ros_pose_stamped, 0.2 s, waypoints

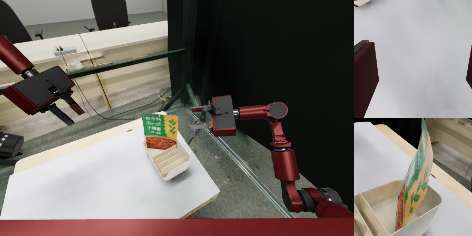R 521 -73 242, 14 95 -26, 98 -11 13, 75. L 451 331 321, -18 -46 -87, -98 7 16, 50. Base. Camera 93 -2 669, 71 0 -71, 0 -100 0
right_pose: {position: {x: 0.5209, y: -0.0726, z: 0.2422}, orientation: {x: -0.565, y: -0.558, z: -0.486, w: 0.363}}
right_gripper: {position: 0.0754}
left_pose: {position: {x: 0.4513, y: 0.3306, z: 0.3206}, orientation: {x: 0.672, y: -0.696, z: 0.106, w: 0.231}}
left_gripper: {position: 0.0498}
base: {forward: 0.0000, left: 0.0000, turn_left: 0.000}

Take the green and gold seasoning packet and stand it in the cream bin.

finished: true
